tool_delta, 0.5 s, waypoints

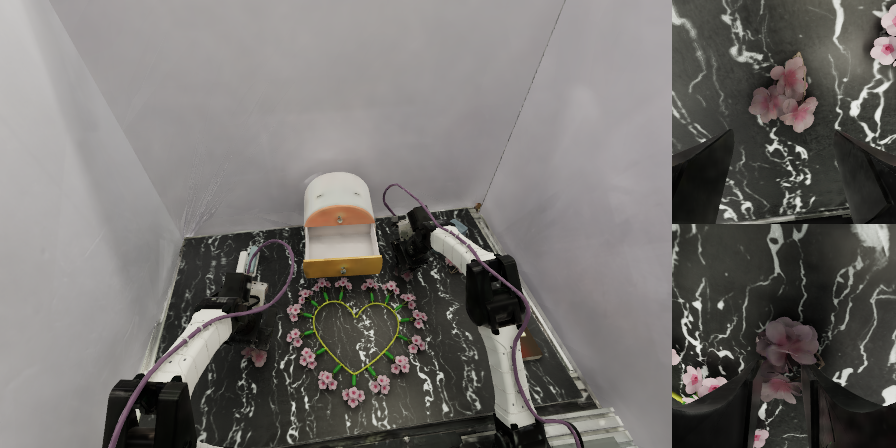R 201 861 623, -29 90 32, 90 15 40, 33. L -245 811 361, 1 95 32, 99 4 -14, 80. Camera 892, -2 72 70, 100 3 0

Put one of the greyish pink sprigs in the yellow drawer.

R540504352483506510467 L500500500500500500500
